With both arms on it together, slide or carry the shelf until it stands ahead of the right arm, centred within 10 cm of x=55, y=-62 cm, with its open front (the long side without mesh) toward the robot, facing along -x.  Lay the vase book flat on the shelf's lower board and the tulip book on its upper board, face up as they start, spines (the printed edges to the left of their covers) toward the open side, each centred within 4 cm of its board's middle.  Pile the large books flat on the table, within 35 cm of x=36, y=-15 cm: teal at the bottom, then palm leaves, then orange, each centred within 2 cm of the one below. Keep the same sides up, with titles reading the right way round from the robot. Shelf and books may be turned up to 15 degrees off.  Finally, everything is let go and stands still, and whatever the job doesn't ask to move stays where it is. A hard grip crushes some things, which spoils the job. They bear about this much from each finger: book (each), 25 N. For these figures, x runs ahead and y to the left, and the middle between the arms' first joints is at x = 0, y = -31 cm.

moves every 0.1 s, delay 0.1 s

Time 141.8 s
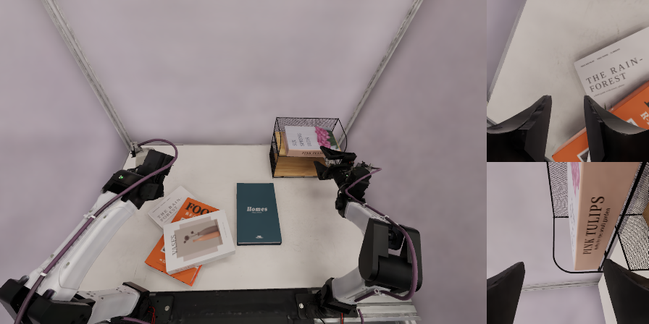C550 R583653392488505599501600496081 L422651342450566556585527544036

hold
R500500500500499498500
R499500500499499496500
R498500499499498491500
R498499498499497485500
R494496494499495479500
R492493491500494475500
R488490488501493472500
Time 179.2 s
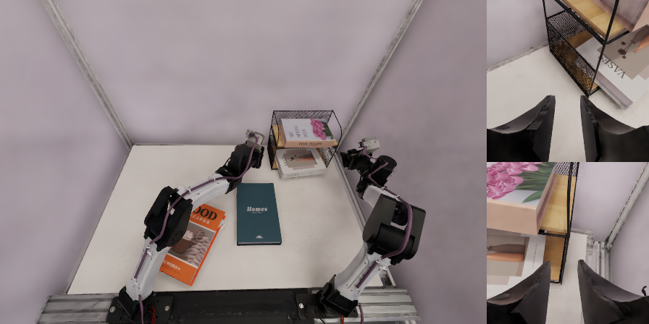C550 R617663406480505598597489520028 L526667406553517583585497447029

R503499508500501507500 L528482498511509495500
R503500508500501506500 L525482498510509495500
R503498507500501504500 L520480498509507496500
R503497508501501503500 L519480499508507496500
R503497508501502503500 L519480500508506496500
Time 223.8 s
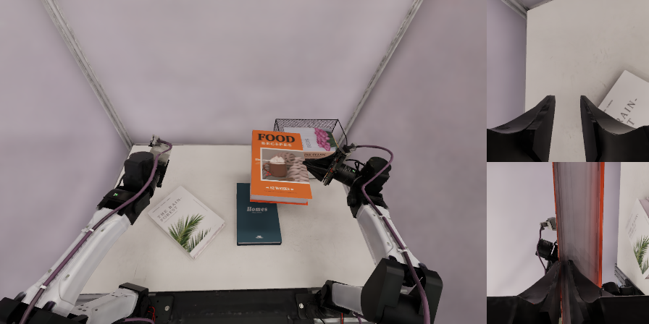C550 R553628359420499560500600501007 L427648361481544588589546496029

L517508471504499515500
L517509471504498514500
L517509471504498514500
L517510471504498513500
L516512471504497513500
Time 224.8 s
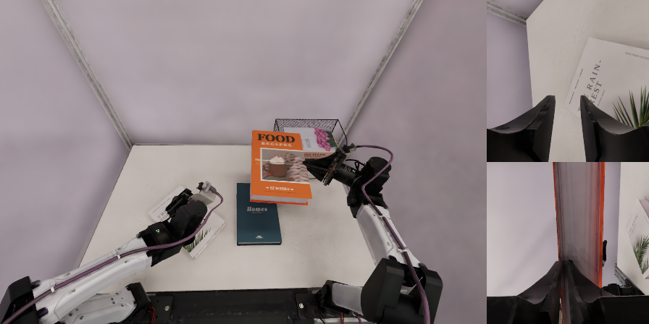C550 R553628359420499560500600501007 L453662340480536591568572486029

L513524470501496514500
L512524470502496515500
L511523470502496515500
L511521471503496515500
L513517473504497515500
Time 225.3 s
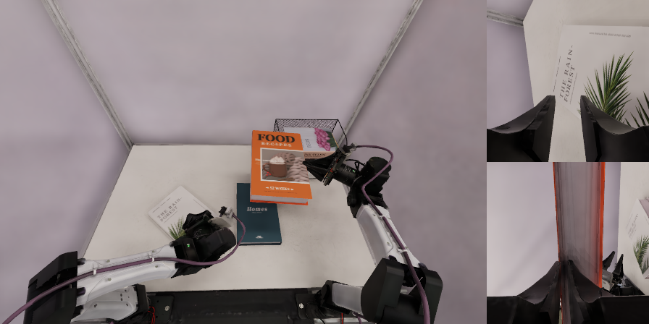C550 R553628359420499560500600501007 L463676329478536591553582480029

L516512475505497513500
L516512475505499514500
L515512476506500515500
L512511477506501516500
L510508482506501517500
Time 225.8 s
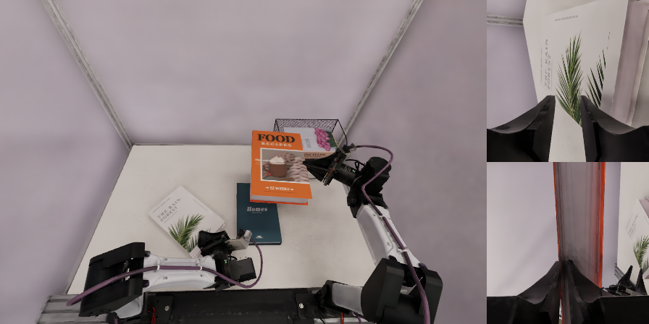C550 R553628359420499560500600501007 L473688319475535590537590476029

L507504486506502516500
L506500490506502514500
L504497493506503513500
L504492496506503510500
L503492498505503510500
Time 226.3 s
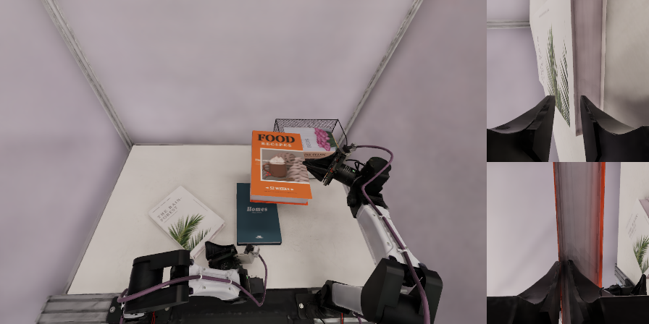C550 R553628359420499560500600501007 L477696314472531591524594475029

L503491499505503510500
L504492499505504511500
L503493499505504512500
L503492500505504511500
L503491501505504511500
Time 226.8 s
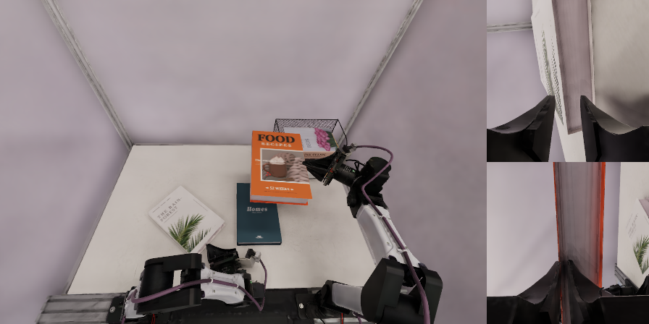C550 R553628359420499560500600501007 L477699313472530591517595474029

L503490502505504511500
L503487502505504510500
L504485502505504508500
L504483502505504507500
L504483502505504507500
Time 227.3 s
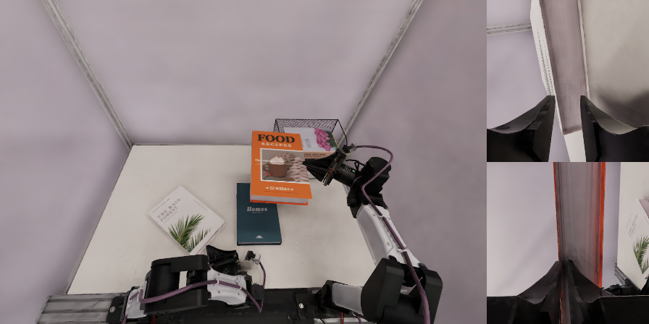C550 R553628359420499560500600501007 L477701313471529591513596474029

L504483503505504506500
L503484502504503506500
L501488502503502506500
L499491501502501505500
L498496500501501503500
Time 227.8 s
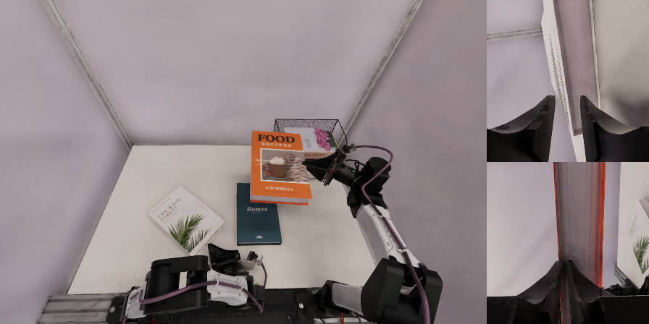C550 R553628359420499560500600501007 L479697314473524593508597477029

L497499500
L498501500
L498502500
L498502500
L498502500
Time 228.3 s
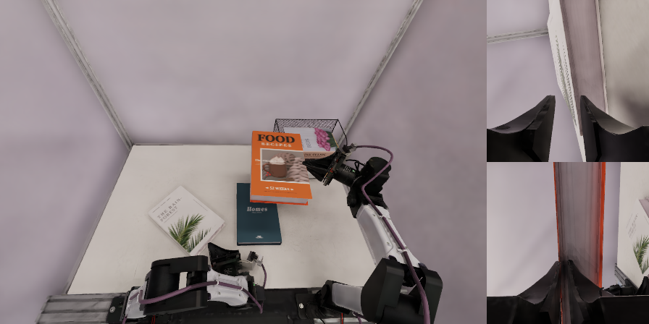C550 R553628359420499560500600501007 L478696314473523593505597478029

L498502500
L498502500
L498502500
hold
hold
hold
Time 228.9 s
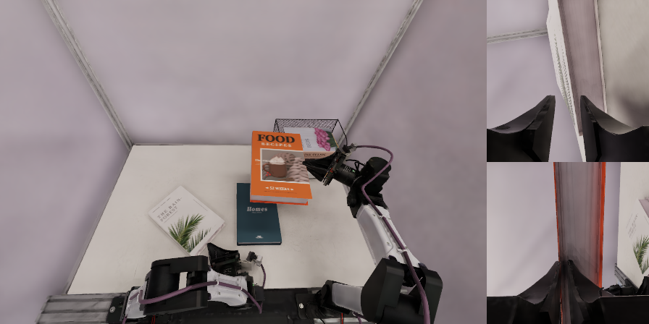C550 R553628359420499560500600501007 L478696314473523593505597478029

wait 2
L499501501
L498502503
L497505506
L496507509
L494506512
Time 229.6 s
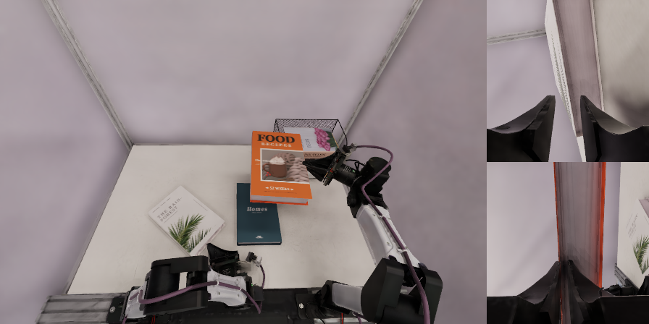C550 R553628359420499560500600501007 L477698314473524593504597476029

L494503514
L497500512501500497500
L500497510502500497500
L500496509502500497500
L498496509503500498500
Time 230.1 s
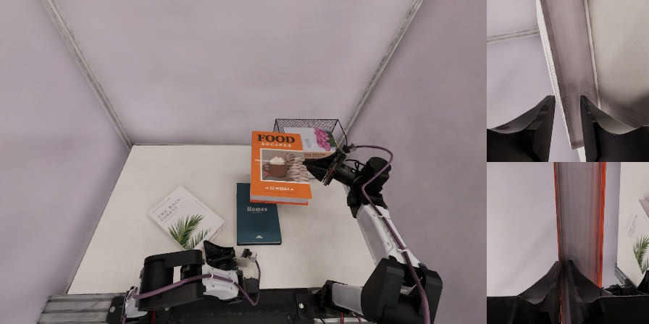C550 R553628359420499560500600501007 L474700318472526593505597475029

L497495508503500499500
L498495508503500498500
L500495507503501498500
L500495506503501498500
L502494505503500498500
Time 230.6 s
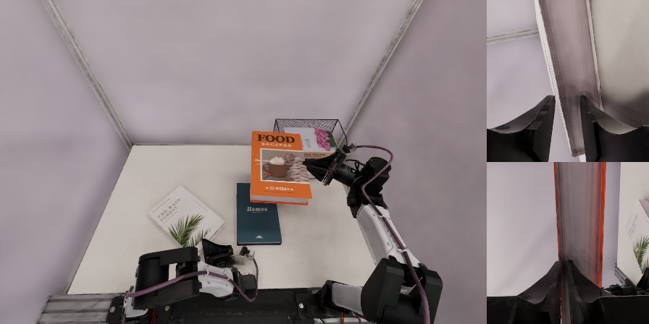C550 R553628359420499560500600501007 L471701319472526593505597474029

L503494504503500498500
L503495503503500498500
L503495503503500498500
L502495503502500498500
L501496502
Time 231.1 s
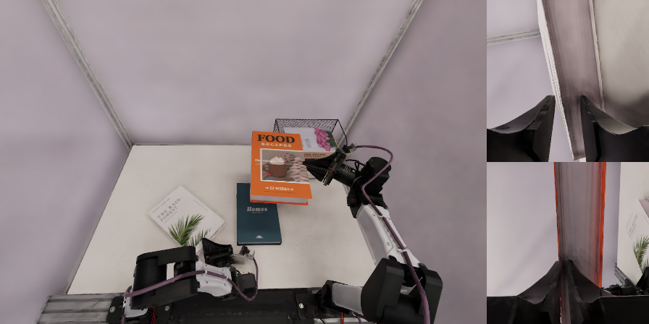C550 R553628359420499560500600501007 L472700320473525593505597476029

L501497501
hold
hold
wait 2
L499501500500500501493
L499501500500500501493
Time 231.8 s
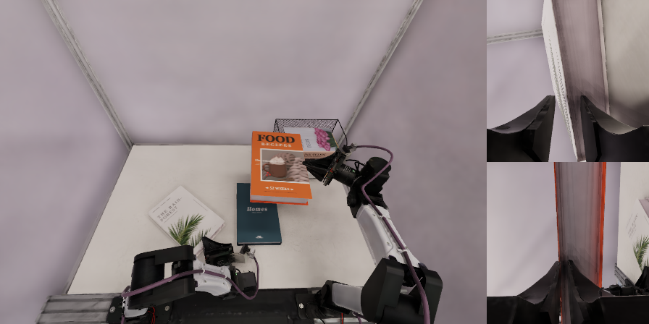C550 R553628359420499560500600501007 L472699320473524593507597477027

L499501500500500501486
L499501500500500501487
L499499500500500501488
L499497500500500501493
L499488502
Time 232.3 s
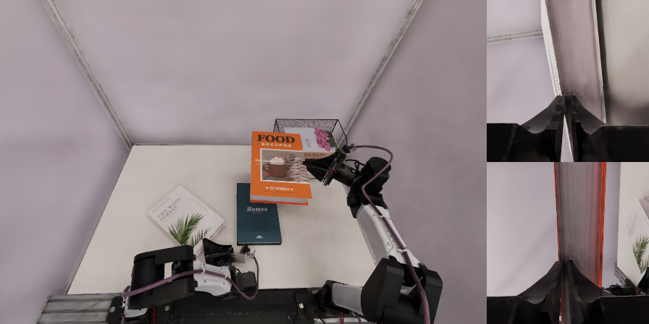C550 R553628359420499560500600501007 L472699320473524593507597477008

L498479504
L498469506
L497463508
L495462509
L495463510500500504500
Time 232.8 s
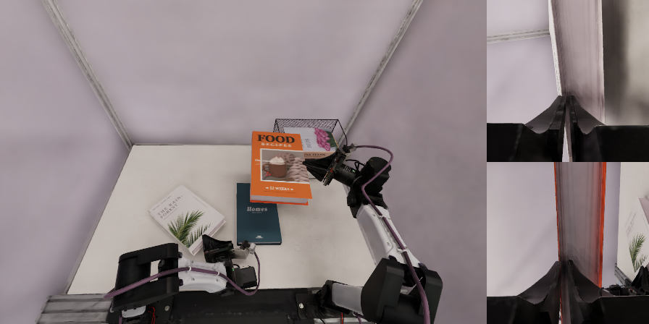C550 R553628359420499560500600501007 L472690322474525593511597477007

L495463507500501505505
L497463505500501505500
L499468502501501504500
L500472501501501504500
L502480502
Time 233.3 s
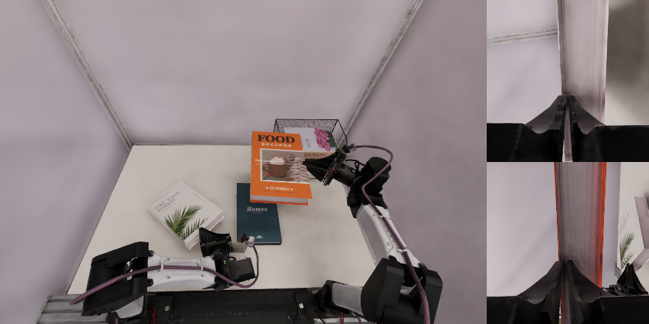C550 R553628359420499560500600501007 L470680324474526593508597476007

L503484502
L503487502
L504488502
L504489502
L504489502
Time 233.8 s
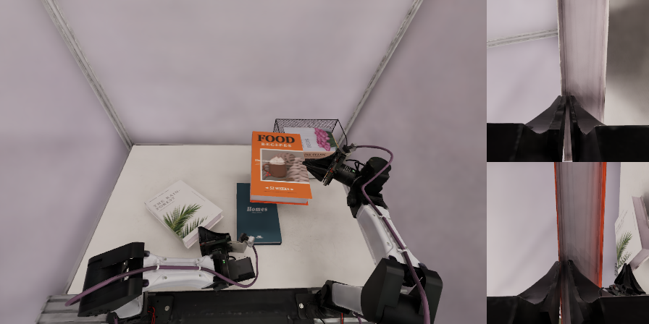C550 R553628359420499560500600501007 L470679324474525593505597475006

L504490502
L502492501
L500495501
L499498500
hold
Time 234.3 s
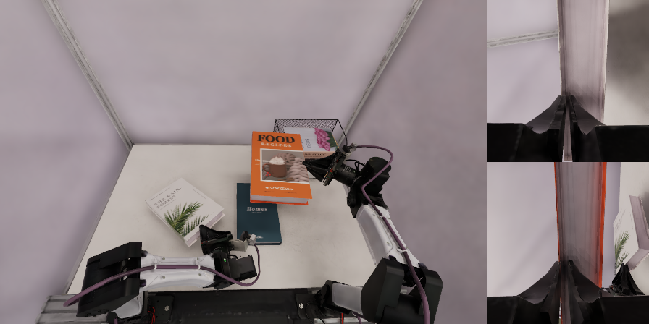C550 R553628359420499560500600501007 L471676324474524593506597477006

hold
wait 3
L500500500500501499500
L501499500500503499500
L505498500501507499500
L508498499502511500500
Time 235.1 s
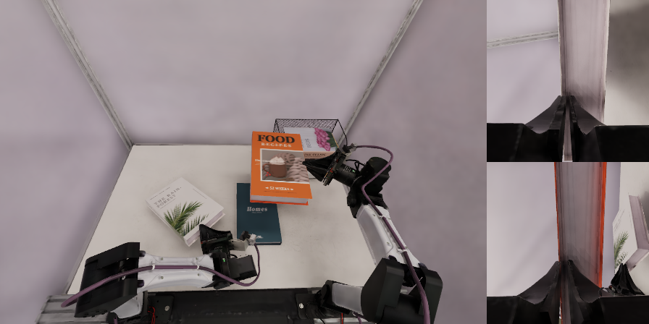C550 R553628359420499560500600501007 L472675325476524594507597477006

L519498498503515501500
L531497497504518500500
L546496496505521499500
L554496495505523498500
L544496496504517498500
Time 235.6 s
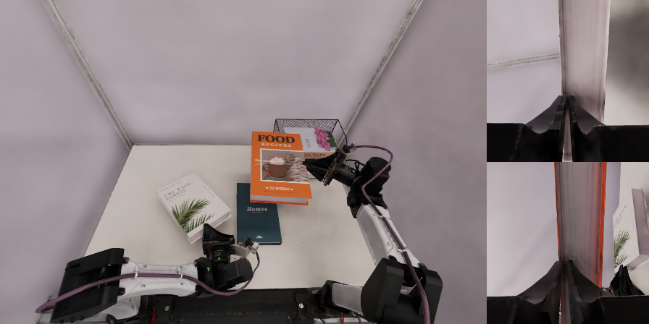C550 R553628359420499560500600501007 L479673324493519598501598481006

L547498496503518498500
L551503495502519499500
L547507495501519500500
L554509494501522499500
L559507494501524498500
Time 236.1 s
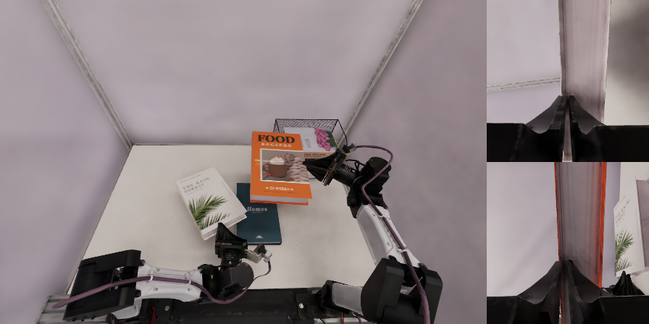C550 R553628359420499560500600501007 L491671324505514599499599486006

L556507494501523497500
L560505493502525496500
L560502492502525495500
L558501492502525494500
L554502492502525494500
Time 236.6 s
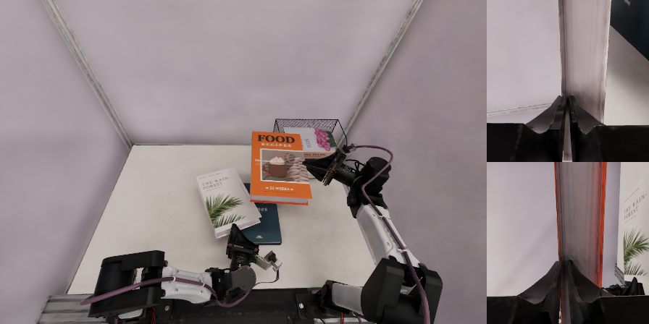C550 R553628359420499560500600501007 L503674324520513597494599488006

L549502491502524494500
L545502491502523494500
L542501491502521494500
L537500492502519494500
L534500492502519494500
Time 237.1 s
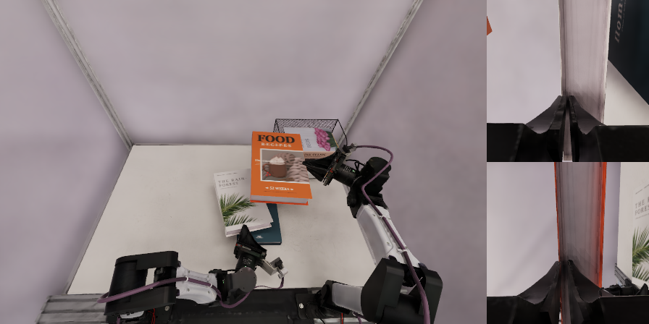C550 R553628359420499560500600501007 L511676323533511594493599491006

L532501492502519494500
L531503492502520494500
L529504491502519495500
L525505491502518496500
L521506492502517496500
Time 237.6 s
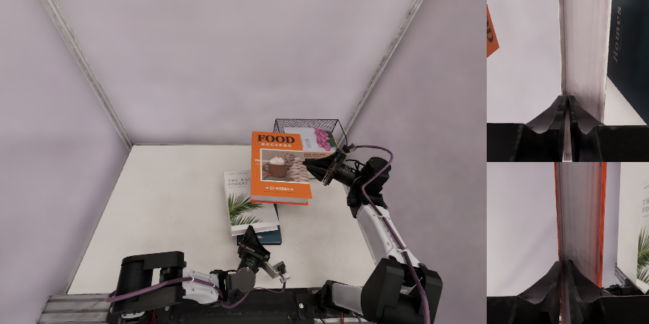C550 R553628359420499560500600501007 L516676323541509591494600493006

L518506493502515496500
L515506494501514497500
L514506494501512498500
L513504494501512497500
L513503493501511497500
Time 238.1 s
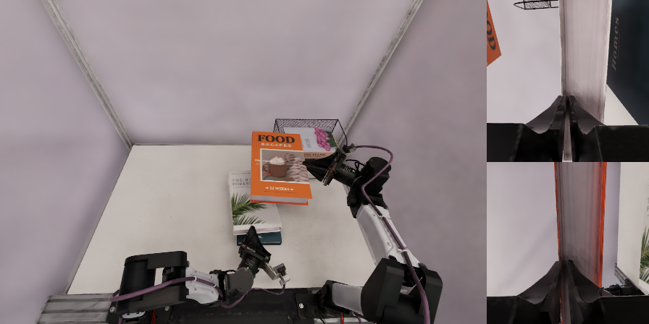C550 R553628359420499560500600501007 L517677322545508589494600494006

L513503494501511497500
L512501495501509497500
L510497496500507497500
L507496497500505497500
L504497498500503498500
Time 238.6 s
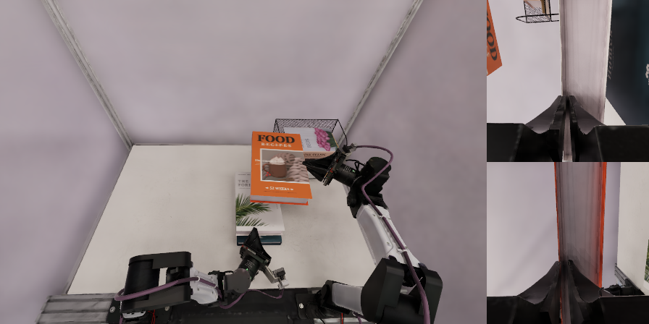C550 R553628359420499560500600501007 L520679321553507585495600495006

L502497499
hold
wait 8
L499500499500498500500
L499501499
L499506499499498501500
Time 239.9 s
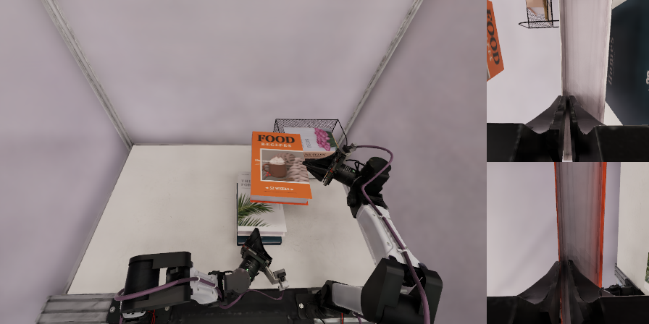C550 R553628359420499560500600501007 L521678321554506584496600495006

L500510499498498502500
L501517499497499502500
L501522499496499503500
L502522499496499502500
L501523498496499503500
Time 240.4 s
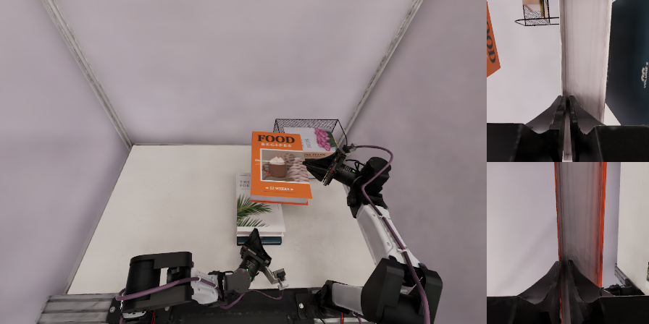C550 R553628359420499560500600501007 L520681321553509584494600493006

L501520497496499502500
L501519497496499502500
L500519497496499502500
L500519497497499502500
L500520497497500503500
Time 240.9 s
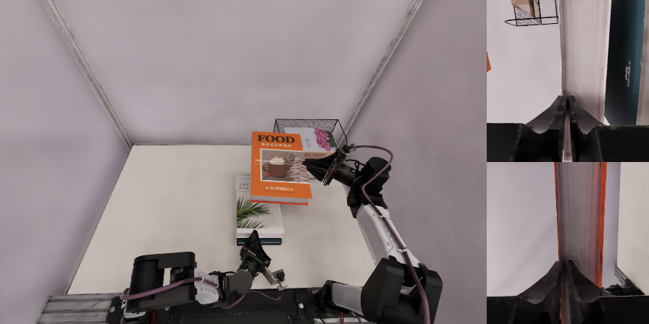C550 R553628359420499560500600501007 L520684321552511584494599490006

L500521497497500503500
L500518497497500502500
L500517497497500502500
L500515497497500502500
L500514497498500502500
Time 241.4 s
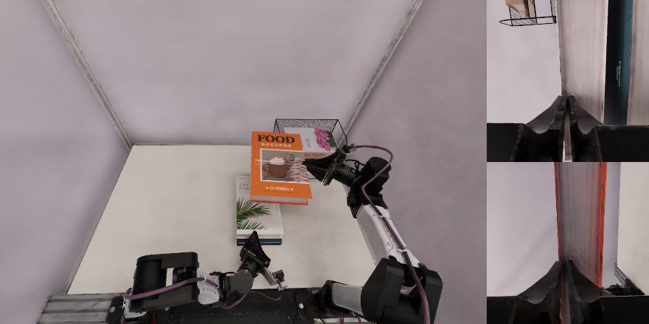C550 R553628359420499560500600501007 L520686321552512584494599489006

L500514497498500503500
L500514497498500503500
L500512497498500503500
L500508497
L500504498
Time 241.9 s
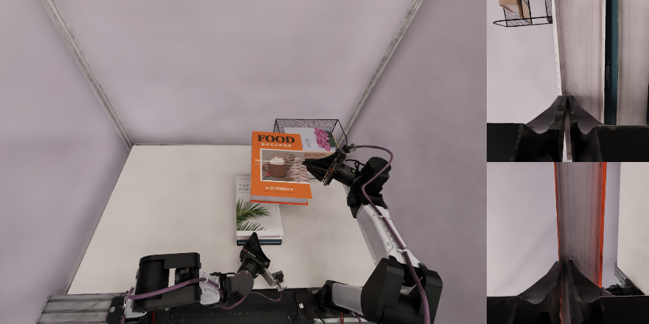C550 R553628359420499560500600501007 L520689321552515584492599487006

L500502499
L500501499
hold
hold
hold
L501500501501500500523
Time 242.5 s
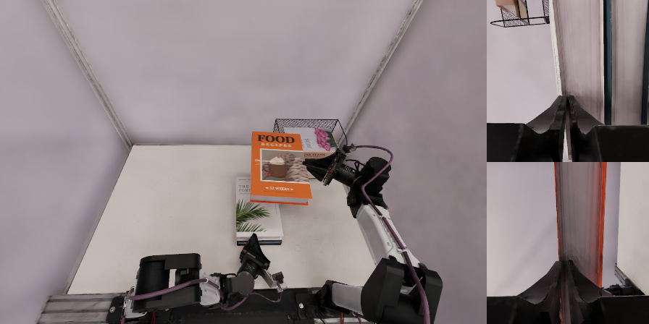C550 R553628359420499560500600501007 L520689320552515584492599487006

L501500501501500500523
L501499501501500500518
L501496501
L501494501
L501494500
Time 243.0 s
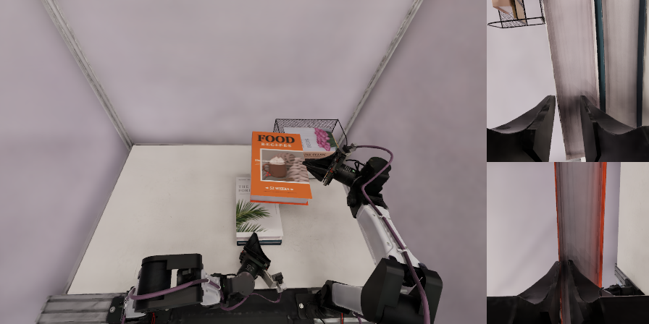C550 R553628359420499560500600501007 L520691320552516584490599487028

L501494501
L501495499
L501495498
L501496490
L500496482
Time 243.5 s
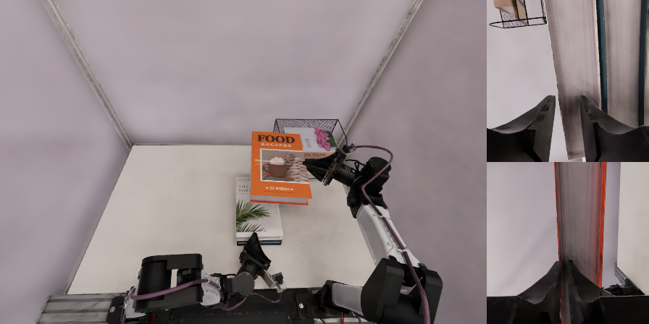C550 R553628359420499560500600501007 L520690320552516584490599488028

L500491478
L499487478
L497476485
L496467491499497498500
L496466496498497498500
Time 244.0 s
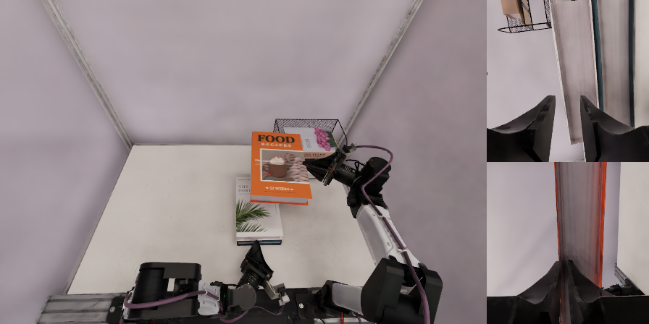C550 R553628359420499560500600501007 L521686312553515583489599489028

L497472498498498498500
L498485499
L498495499
L499498499
L500497499
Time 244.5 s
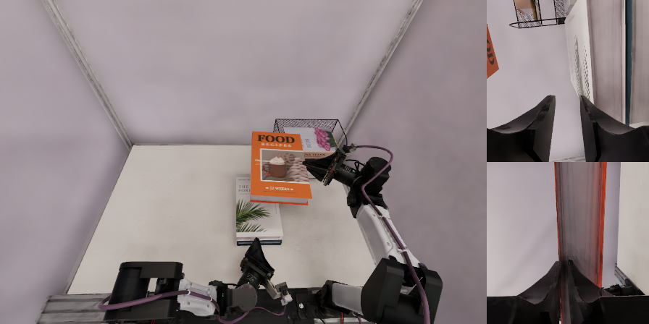C550 R553628359420499560500600501007 L520680312552515584490599489028

L500496499
L500495499
L501494499
L501495500
L501498500
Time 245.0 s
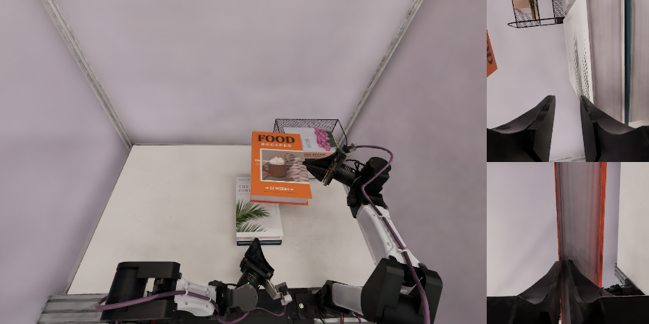C550 R553628359420499560500600501007 L520679311552515584491599487028

hold
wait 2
R498503500 L500501496
R496506500 L500501493
R492519499500499500500 L500501482
R489531498500498500500 L499501473
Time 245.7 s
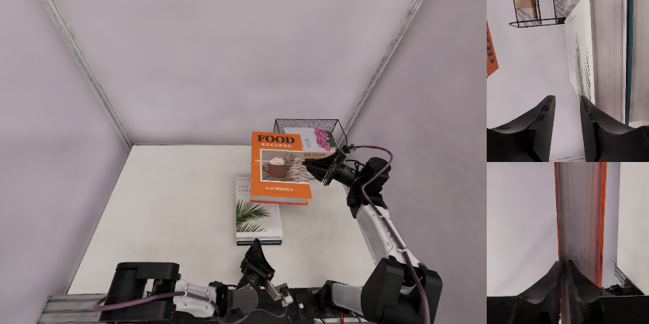C550 R553629358420499560500600501007 L521679309552515584492599487028

R485541497500497500500 L499501470
R484544499501497500500 L498501471
R487537500 L496501479
R488535501504499500500 L495502487500497501500
R488534500505499499500 L495502491500497501500
